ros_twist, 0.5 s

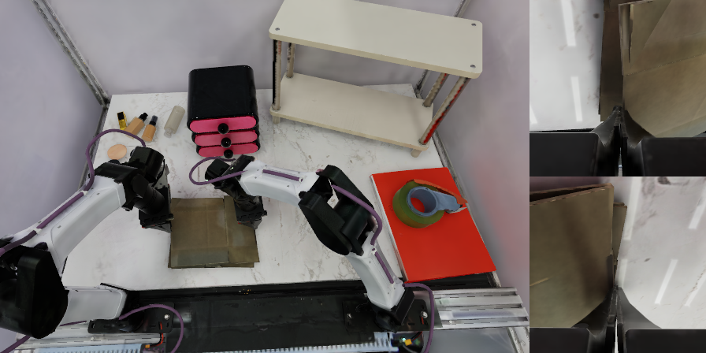R 242 13 14, 13 -8 -99, 15 -98 10, 0. L 207 229 81, 12 -11 -99, 15 -98 13, 0. Camera -101 -35 858, 51 2 -86, 0 -100 -2

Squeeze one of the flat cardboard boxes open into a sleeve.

right_twist: {linear: {x: -0.002, y: 0.053, z: 0.002}, angular: {x: 0.22, y: -0.01, z: 0.00}}
right_gripper: {position: 0.000}
left_twist: {linear: {x: 0.009, y: -0.018, z: 0.003}, angular: {x: -0.13, y: -0.05, z: -0.02}}
left_gripper: {position: 0.000}
